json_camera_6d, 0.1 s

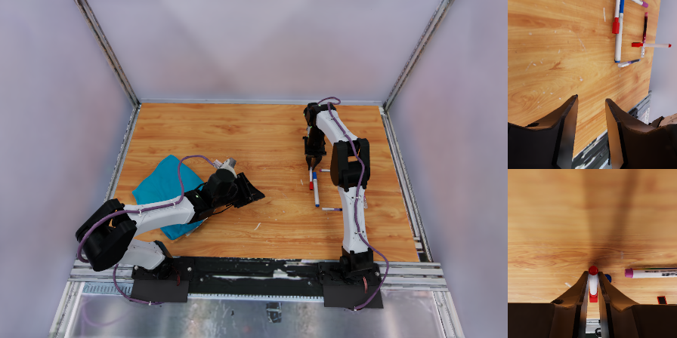R 227 -11 1109, 0 61 79, 100 7 -5, 8. L 13 91 950, 67 -18 72, 62 -39 -68, 30. Camera 970, -1 -51 -86
{"right": {"position": [0.227, -0.011, 1.109], "rotation": [0.084, -0.790, 0.608, 0.997, 0.065, -0.052], "gripper": 0.008}, "left": {"position": [0.013, 0.091, 0.950], "rotation": [-0.402, -0.902, 0.155, 0.619, -0.393, -0.680], "gripper": 0.030}}

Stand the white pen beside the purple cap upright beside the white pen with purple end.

{"right": {"position": [0.227, -0.008, 1.110], "rotation": [0.085, -0.779, 0.621, 0.996, 0.065, -0.055], "gripper": 0.000}, "left": {"position": [0.013, 0.091, 0.950], "rotation": [-0.402, -0.903, 0.155, 0.620, -0.393, -0.680], "gripper": 0.030}}
